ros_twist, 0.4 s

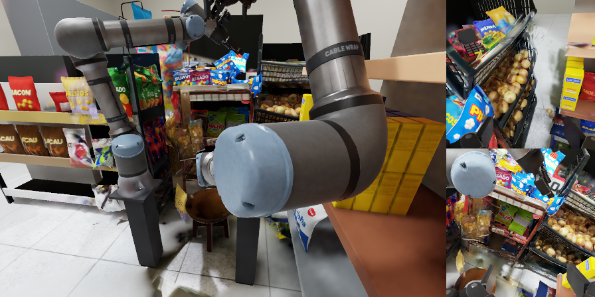R 50 -157 1084, 81 7 -59, 32 -89 32, 87. L 416 -160 1027, 35 -75 -57, -93 -33 -13, 84. Camera -631 -252 940, 91 16 -38, 17 -98 0

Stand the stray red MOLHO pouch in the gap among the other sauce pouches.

right_twist: {linear: {x: 0.000, y: 0.000, z: 0.000}, angular: {x: 0.00, y: 0.00, z: 0.00}}
right_gripper: {position: 0.087}
left_twist: {linear: {x: -0.052, y: 0.275, z: 0.063}, angular: {x: 0.08, y: -0.09, z: 0.34}}
left_gripper: {position: 0.084}
